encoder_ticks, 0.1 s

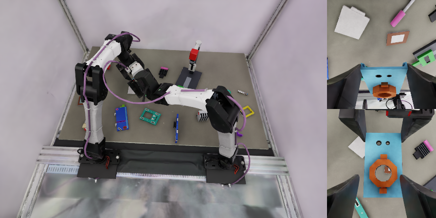R joints 59 112 84 -4 27 -3, 345 115 156, 77 42 -49, 58 -77 26, 67. L joints -12 125 116 -69 10 -50, 430 160 121, 15 -21 -97, 58 -77 26, 73. Camera -192 -1 869, 49 1 -87, 4 -100 2
2721,3323,3003,2005,2354,2018,67,1914,3475,3369,1263,2157,1482,73

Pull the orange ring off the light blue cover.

2707,3346,2996,2048,2343,2000,66,1914,3475,3369,1263,2157,1482,59
